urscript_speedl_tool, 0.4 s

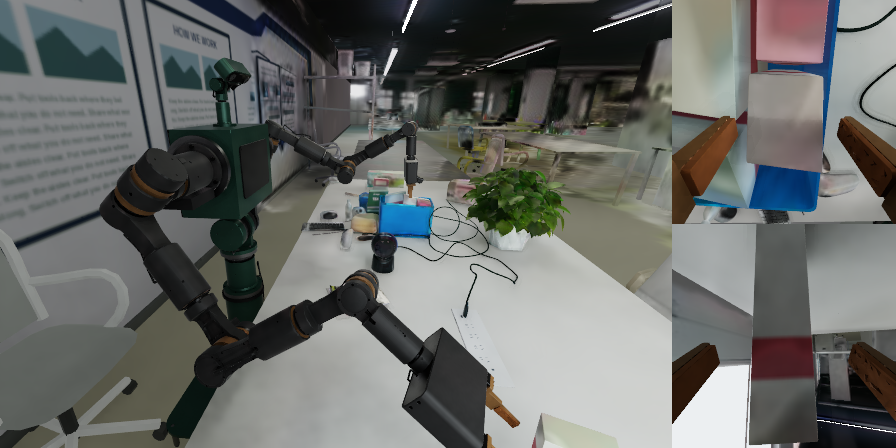R 232 424 309, 74 58 -36, 43 0 90, 71. L 327 367 1406, 5 100 -1, -13 0 -99, 58. Camera 567, 0 34 94, 100 0 0

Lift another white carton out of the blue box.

speedl(in_tool([0.000, 0.000, 0.000, 0.00, 0.00, 0.00]), a=5) # right
rq_move(0) # right
speedl(in_tool([0.000, 0.007, 0.024, 0.00, -0.02, 0.00]), a=5) # left
rq_move(71) # left
